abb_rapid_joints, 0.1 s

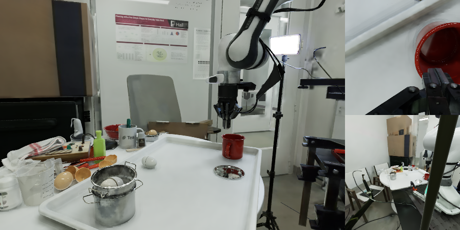R joints -53 33 16 -125 -23 156 -78, 449 -308 128, -2 0 -100, -87 50 1, 4. Camera 330 511 309, 39 -90 -17, -92 -40 0
MoveAbsJ [-53.0,33.1,16.0,-124.6,-23.2,155.5,-78.0], vmax, fine, tool0;
g_MoveTo 3.7;

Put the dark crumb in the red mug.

MoveAbsJ [-55.3,30.1,16.0,-130.4,-23.0,158.7,-79.0], vmax, fine, tool0;
g_MoveTo 0.0;
